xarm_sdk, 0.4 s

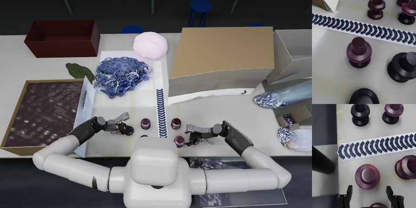R 299 -198 118, 7 60 -80, 99 -13 0, 69. L 377 206 58, 21 -57 -80, -93 -35 0, 37. Camera -87 19 1252, 49 -1 -87, 2 -100 2
right.set_servo_cartesian([299.5, -198.2, 118.5, -179.7, -37.0, 82.6])
right.set_gripper_position(838)
left.set_servo_cartesian([376.9, 206.2, 58.1, 180.0, -37.2, -69.2])
left.set_gripper_position(453)

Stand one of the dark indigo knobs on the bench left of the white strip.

right.set_servo_cartesian([299.5, -195.3, 121.3, -179.9, -37.0, 82.6])
right.set_gripper_position(850)
left.set_servo_cartesian([376.3, 207.1, 45.1, 179.8, -37.1, -69.1])
left.set_gripper_position(264)
